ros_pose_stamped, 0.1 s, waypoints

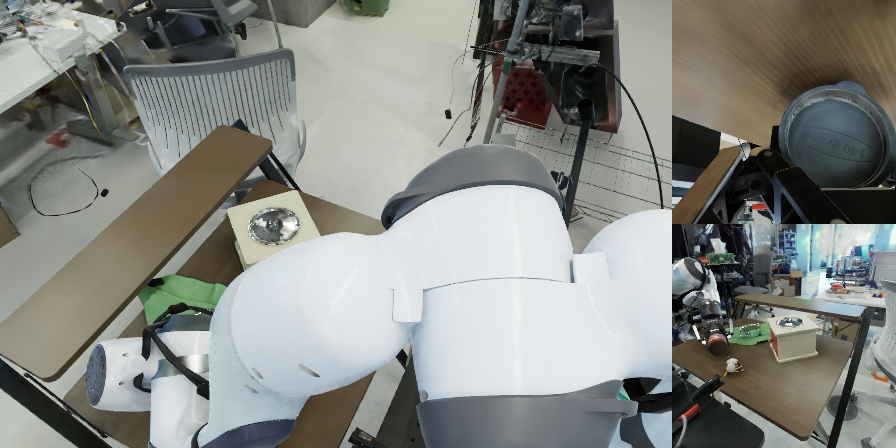R 502 89 33, -35 -61 -71, 86 -52 1, 65. Camera 247 396 829, 33 -59 -74, -87 -49 0
pose: {position: {x: 0.5016, y: 0.0892, z: 0.0327}, orientation: {x: 0.808, y: 0.452, z: -0.327, w: 0.192}}
gripper: {position: 0.0649}

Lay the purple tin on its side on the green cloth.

pose: {position: {x: 0.5101, y: 0.0955, z: 0.0233}, orientation: {x: 0.800, y: 0.464, z: -0.329, w: 0.192}}
gripper: {position: 0.0245}
